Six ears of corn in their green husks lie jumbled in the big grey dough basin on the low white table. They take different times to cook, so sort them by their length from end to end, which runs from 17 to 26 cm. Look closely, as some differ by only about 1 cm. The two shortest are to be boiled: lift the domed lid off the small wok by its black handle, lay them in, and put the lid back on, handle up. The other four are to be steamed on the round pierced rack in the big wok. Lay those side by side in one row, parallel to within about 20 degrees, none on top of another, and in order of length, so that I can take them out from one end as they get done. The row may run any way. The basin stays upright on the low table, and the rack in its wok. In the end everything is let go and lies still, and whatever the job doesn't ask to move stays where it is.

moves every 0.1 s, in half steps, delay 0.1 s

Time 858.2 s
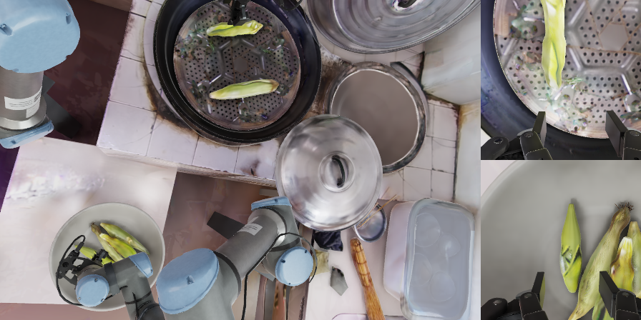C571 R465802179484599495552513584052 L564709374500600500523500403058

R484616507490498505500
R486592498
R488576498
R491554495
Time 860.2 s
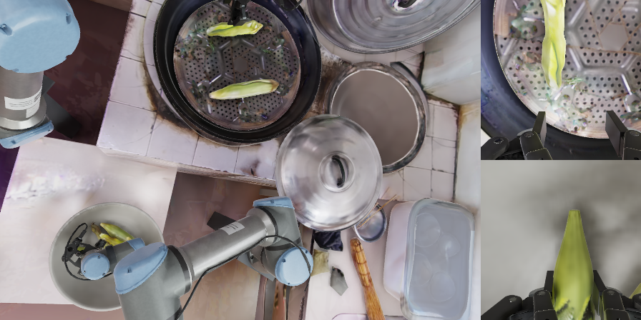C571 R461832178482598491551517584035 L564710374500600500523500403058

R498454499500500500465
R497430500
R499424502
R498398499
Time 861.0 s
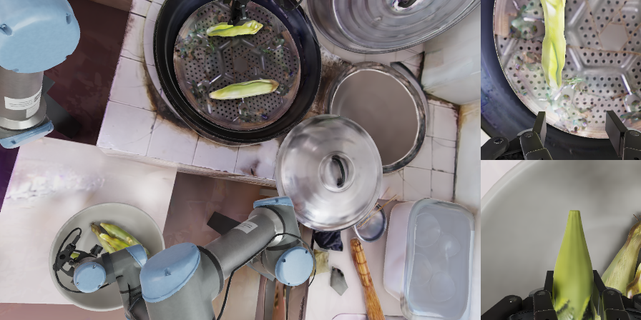C571 R461799179482598491551517584035 L564710374500600500523500403058

R515408523
R511452515
R505480507
hold
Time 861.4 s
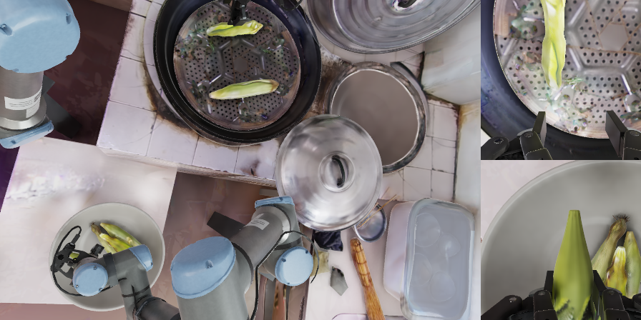C571 R463788182482598491551517584035 L564710374500600500523500403058

hold
R512472510498504499490
R526444519498508499490
R544400535498516496490
R552382541498520496490
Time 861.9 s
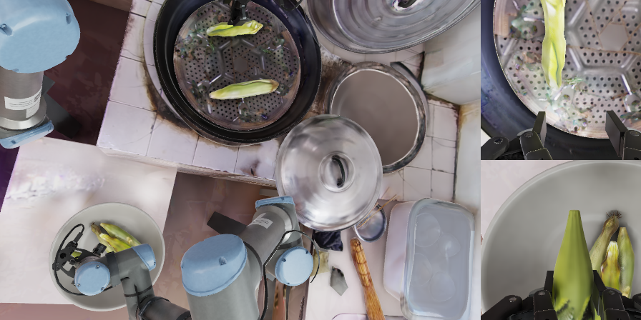C571 R466782184482598491554517582035 L564710374500600500523500403058

R558364549498522496490
R559364548497522497490
R564366552497522497490
R568370555498524496490
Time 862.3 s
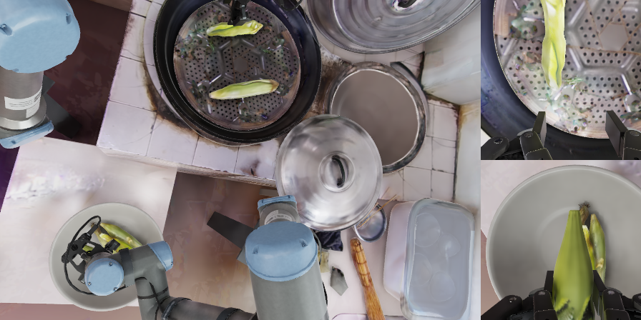C571 R478755194484598492566517573035 L564710374500600500523500403058

R576378562498524496490
R583384566497524495490
R593398573497524495490
R598406576498526496490
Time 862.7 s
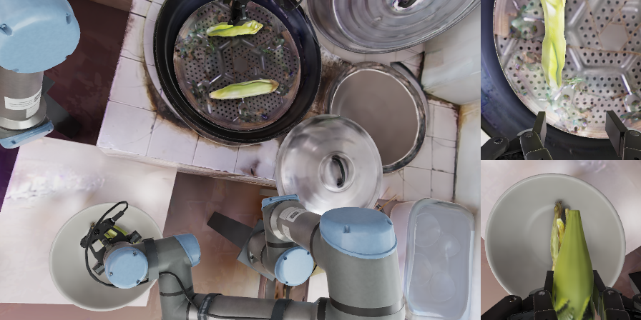C571 R491736204486599493576516563035 L564710374500600500523500403058

R606422582498526496490
R611430586498526496490
R617448591498524496490
R618456593498524496490
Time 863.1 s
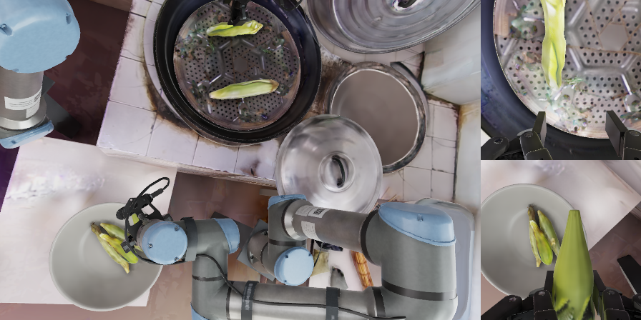C571 R513721221488599494586514548035 L564710374500600500523500403058

R621474595498524496490
R621482595498524496490
R624494595500524497490
R625496593500522497490
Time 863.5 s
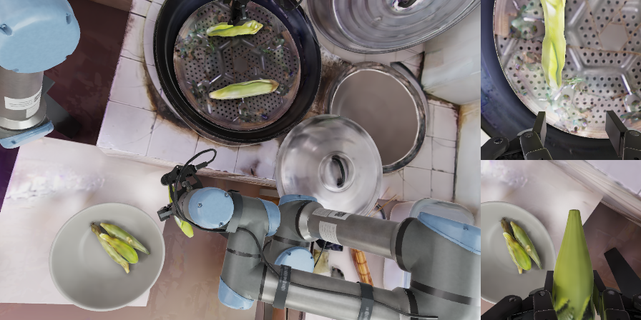C571 R535717239489599495593512535035 L564710374500600500523500403058

R628500590498522496490
R631500587498522496490
R633500581498524496490
R636500578500522497490
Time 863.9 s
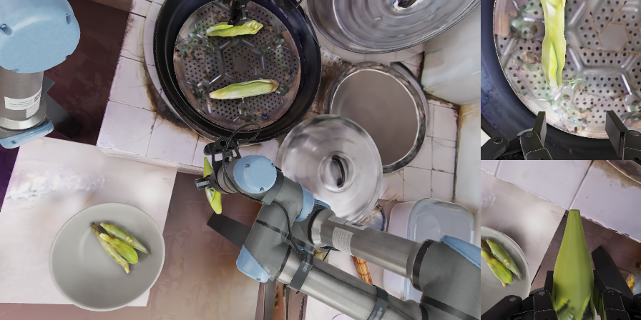C571 R559717255491599496597510521035 L564710374500600500523500403058

R638500572500522497490
R639500571500522497490
R643500566500524497490
R644498565500522497490
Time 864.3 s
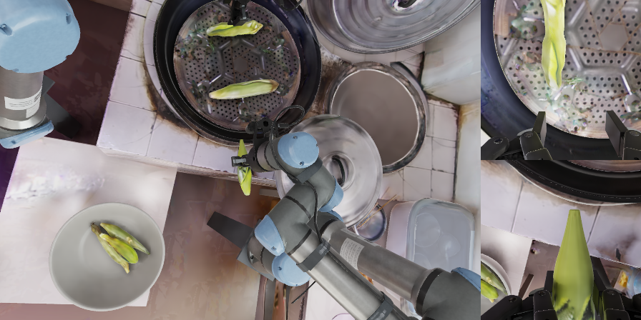C571 R584717268492600497599508507035 L564710374500600500523500403058

R647500559500522497490
R645500555500522497490
R647500549500524497490
R649498547500522497490
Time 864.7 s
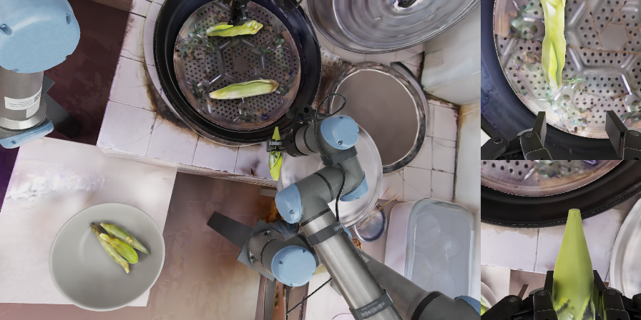C571 R611717278493600497599506492035 L564710374500600500523500403058

R651498544500522497490
R652500543500522497490
R651500542501522496490
R651500542501522496490
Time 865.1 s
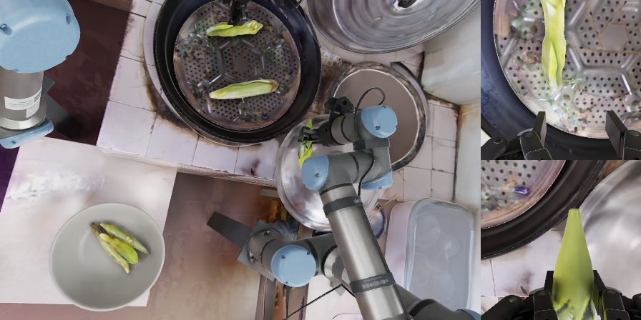C571 R635717285495600498598505480035 L564710374500600500523500403058

R651500542500522497490
R652500540500524497490
R652500540500522497490
R652500540501522496490
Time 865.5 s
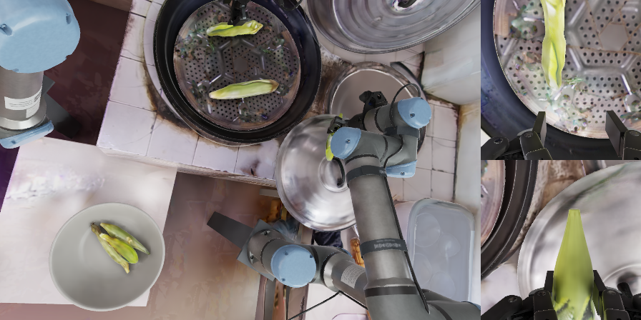C571 R666717293497600499593502464035 L564710374500600500523500403058

R652500543501522498490
R651500542501522498490
R652500540501522498490
R651502539500522497490
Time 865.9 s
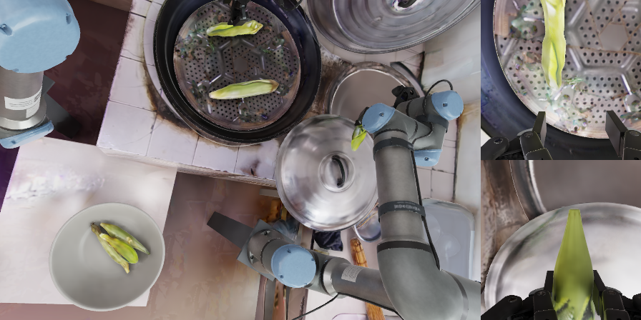C571 R690717300498600500588502453035 L564710374500600500523500403058

R652502540500522497490
R652502540500522497490
R652502540501522498490
R651504539501524498490
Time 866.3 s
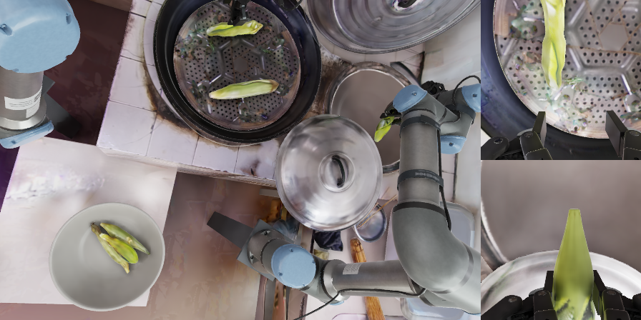C571 R718717308500600500581501441035 L564710374500600500523500403058

R645530536501522498490
R636554534501520498490
R601600526500514497490
R571626518501510498490
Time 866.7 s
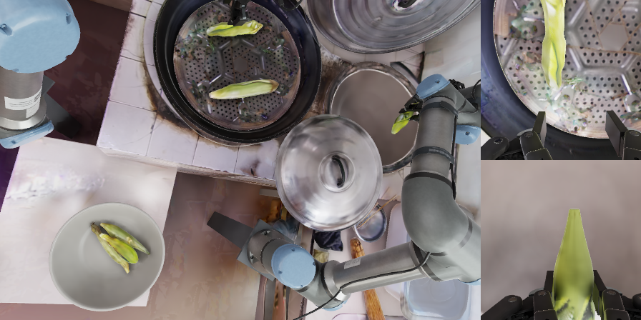C571 R746725315501600502572500430035 L564710374500600500523500403058

R530652507
R514654499
R500642497
R498628499
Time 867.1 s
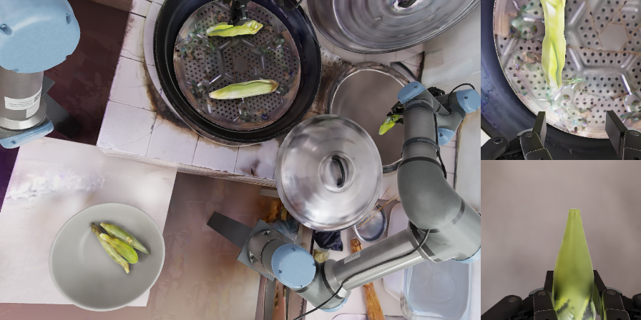C571 R749752316501600502570500429035 L564710374500600500523500403058

R500596500
R498574499
R500550500
R500546497
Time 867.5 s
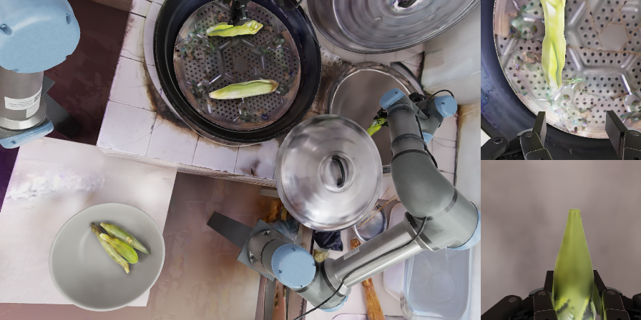C571 R749767316501600502570500429035 L564710374500600500523500403058

R500534500
R498528499
R500516500500500500514
R500512500500500500514
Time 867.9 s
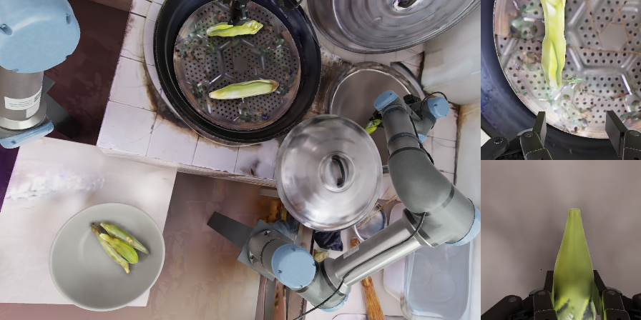C571 R749771316501600502570500429035 L564710374500600500523500403058

R500506500498500499514
R500504497498500499507
hold
hold
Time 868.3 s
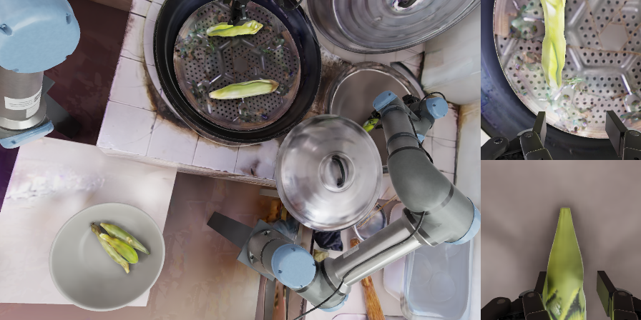C571 R750772316502600501570500429049 L564710374500600500523500403058

hold
hold
R499468502
R499434502
R500384503
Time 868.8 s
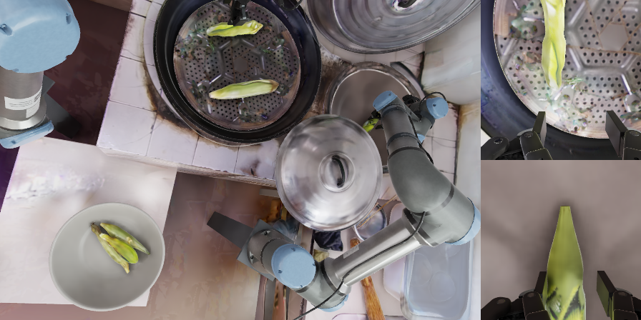C571 R749768316502600501570500429049 L564710374500600500523500403058

R502360501
R502342501
R500342500
R481344494502498501500
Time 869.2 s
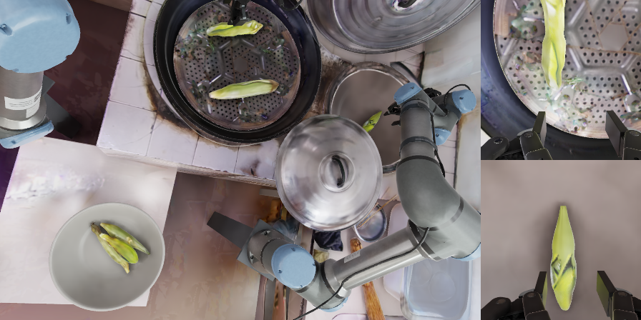C571 R749742316502600501570500429049 L564710374500600500523500403058

R461350488502496501500
R414384474500488500500
R385416465500484500500
R357458455500478500500
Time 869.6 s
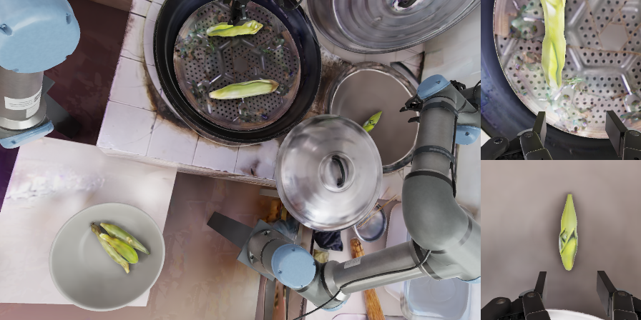C571 R740721313501600501573500432049 L564710374500600500523500403058

R356478454501478498500
R350496451501478498500
R351498453501480498500
R351498453500478500500
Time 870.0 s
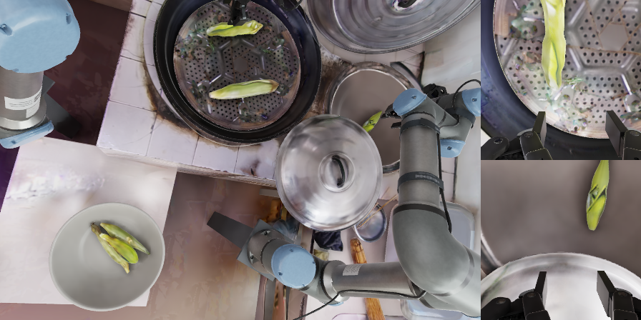C571 R710717303502600502583500444049 L564710374500600500523500403058

R350500454500478500500
R351498453500478500500
R351498453501480498500
R351498453501478498500
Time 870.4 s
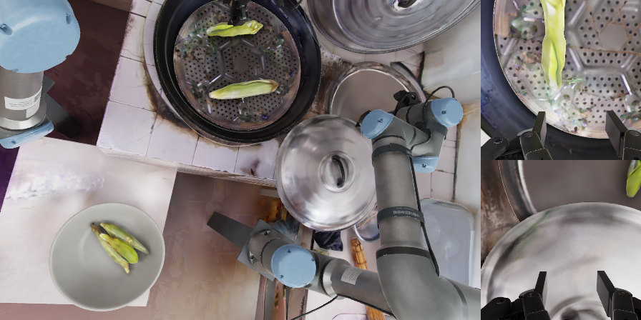C571 R686717296501600502589500455049 L564710374500600500523500403058

R351500453501478498500
R351500453500478500500
R351500453498480499500
R350500451498478499500
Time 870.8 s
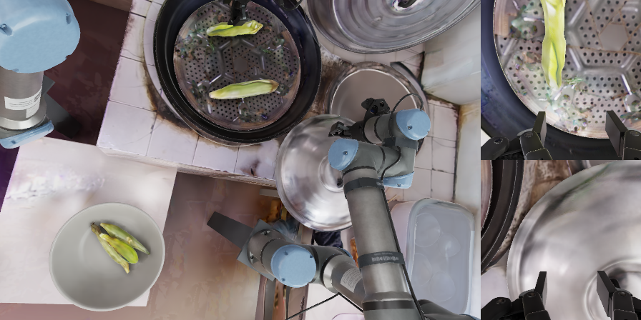C571 R658717287501600503595500467049 L564710374500600500523500403058

R350500451501478498500
R350500451501478498500
R351500453501480498500
R353500451498478499500
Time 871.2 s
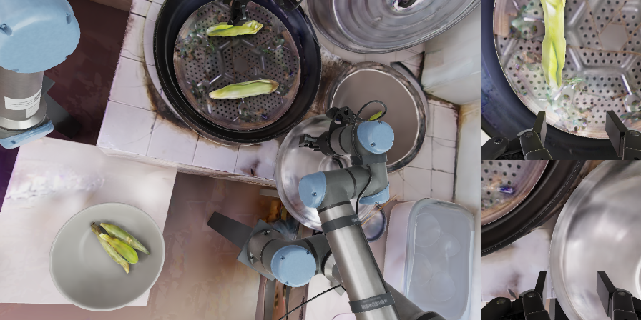C571 R631717278502600503598499481049 L564710374500600500523500403058

R354500449500478500500
R354500447500478500500
R354500444501478498500
R356502438500478497539
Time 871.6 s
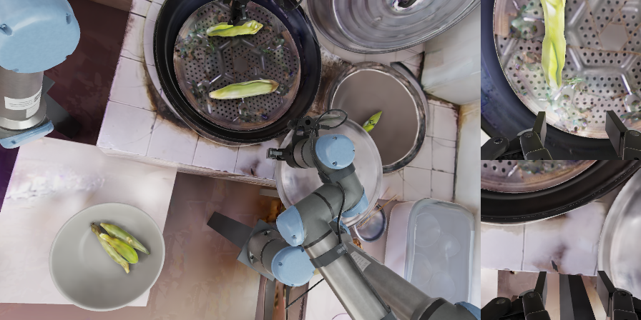C571 R600717268502600504600499496049 L564710374500600500523500403058

R358502435500478497539
R361502429498478499537
R362500428500478500524
R366500420500478500511
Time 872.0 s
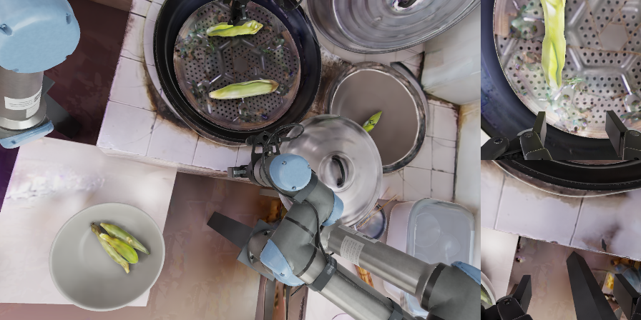C571 R577717257502600504600498509082 L564710374500600500523500403058

R366500417500480500500
R369500413501478498500
R372500410501478498500
R377504404501478498500
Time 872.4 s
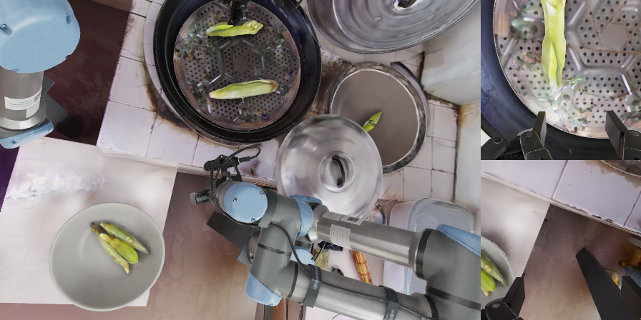C571 R553717242502600504597497522088 L564710374500600500523500403058

R380508401498478499500
R381522399498478499500
R383532400498476499500
R388554403501476498500
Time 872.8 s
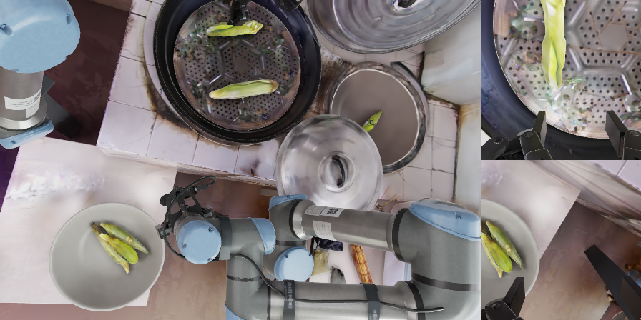C571 R531719224502600504593496536088 L564710374500600500523500403058

R393564407501476498500
R399584415501476498500
R404592418500476497500
R412606425500476497500
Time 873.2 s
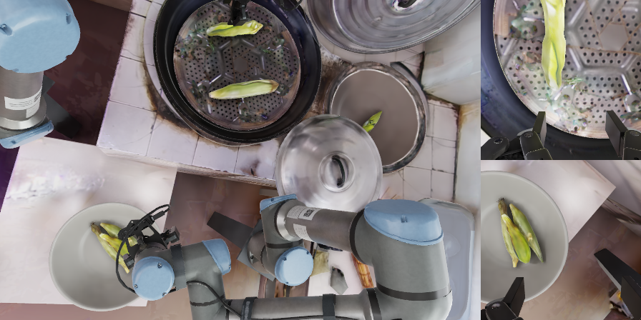C571 R510734205502600505585495552088 L564710374500600500523500403058

R417610427501476498500
R424620435500478500500
R428626439500478500500
R433630443500478497500
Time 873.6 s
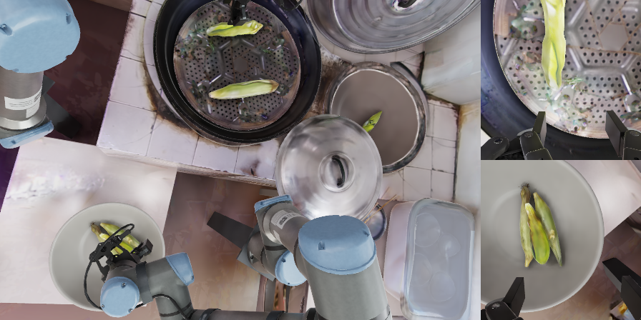C571 R495755193502600505577495563088 L564710374500600500523500403058

R437628444500478497500
R448608453500482497500
R456590462500486500500
R476550479500492500500
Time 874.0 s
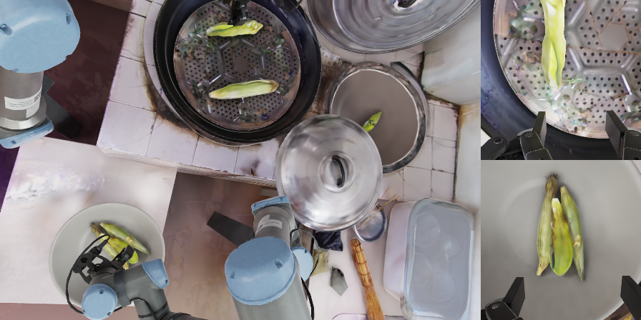C571 R486774185503600506570494571088 L564710374500600500523500403058

R491522492
hold
hold
R508528494506500500495
R515556489512502502495
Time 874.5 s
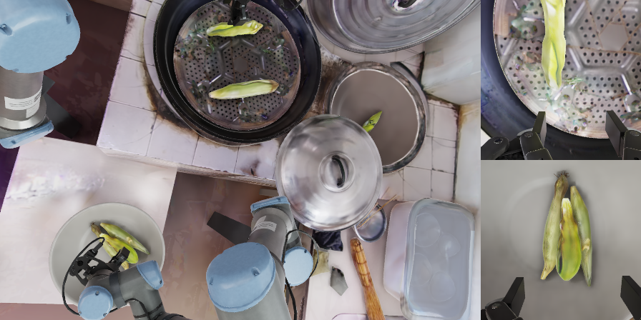C571 R484779183502600506568494573088 L564710374500600500523500403058

R528600479520502501495
R534620476523502501500
R531628482521500500500
R523620491517500501500
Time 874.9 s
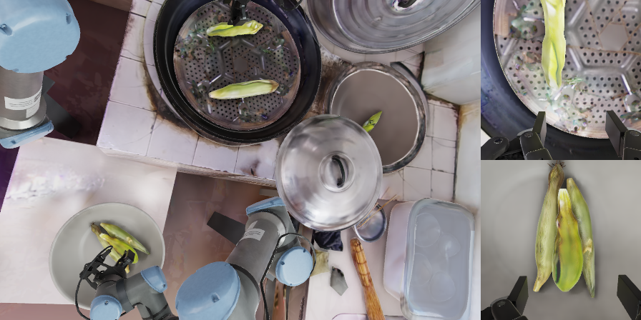C571 R488796179502598517569486571083 L564710374500600500523500403058

R513598506509500502500
R508580509
R502558513
R501548511
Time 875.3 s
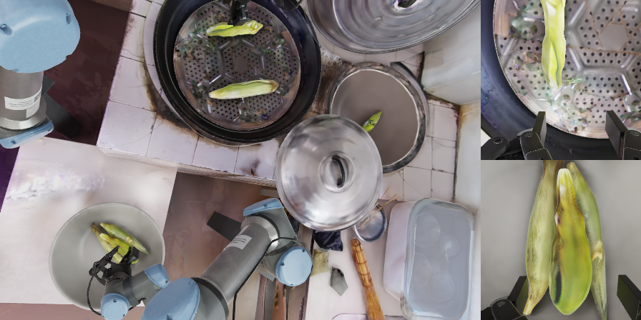C571 R491813180500597523569483571083 L564710374500600500523500403058

R499540510
R500540513
R501534511
R501526508
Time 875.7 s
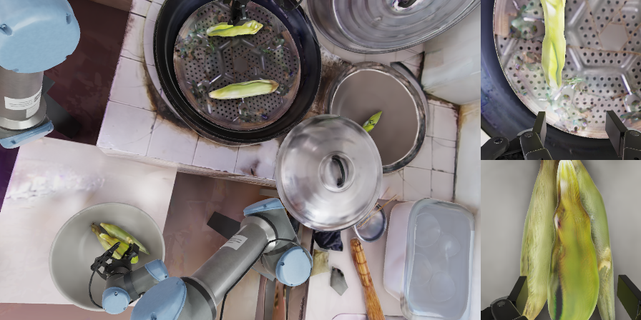C571 R491821182500597523569483571083 L564710374500600500523500403058

R502516504
R500510503
R500506503
R500504503
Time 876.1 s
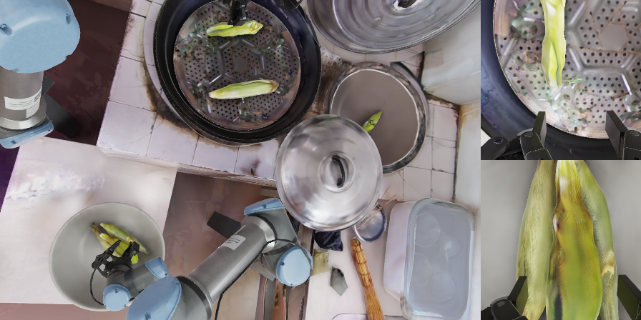C571 R491823182500597523569483571083 L564710374500600500523500403058

hold
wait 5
R500498500500500500460
R500498500500500500460
R500498500500500500460
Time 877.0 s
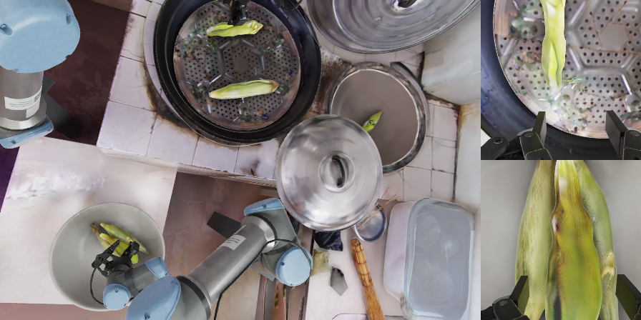C571 R491823182501597523569483571072 L564710374500600500523500403058

R500496500500500500460
R498496499500500500460
R498494499500500500460
R498476499500500500460
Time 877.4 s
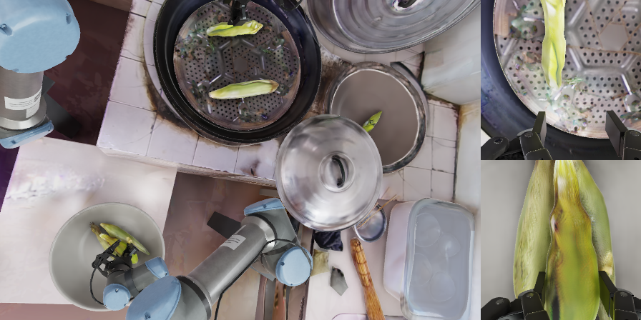C571 R491823182501597523569483571050 L564710374500600500523500403058

R498458499
R500438500
R500432500
R500410500
